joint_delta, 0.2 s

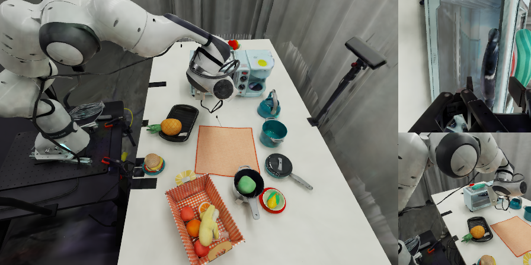R joints -22 40 23 -97 61 125 -35, 703 154 200, 18 86 -49, 8 48 87, 52. Camera 463 -626 793, 12 60 -79, 98 -20 -1

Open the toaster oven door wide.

R512510503503508517514501
